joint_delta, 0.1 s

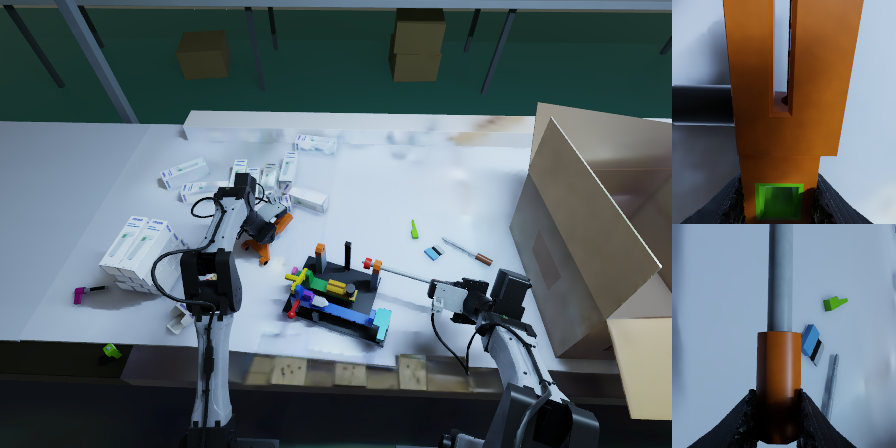R joints -19 79 39 -6 -32 -92, 360 -260 117, 73 30 -61, 68 -20 71, 20. L joints 3 150 138 -64 12 39, 558 229 33, 24 -20 -95, -61 -79 1, 28. Camera -53 -8 872, 62 3 -78, 4 -100 -1

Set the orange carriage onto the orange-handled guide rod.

R500500500500500500480 L500501522479500500472
